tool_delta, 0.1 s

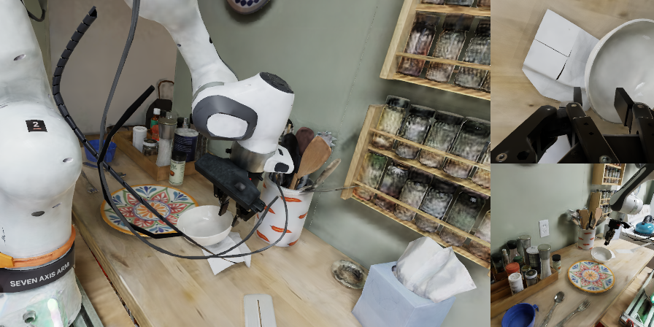R 35 401 636, -10 97 22, -80 -21 57, 39. Camera 513, 7 38 92, 98 -18 0

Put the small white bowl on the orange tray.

R505498498501500499501
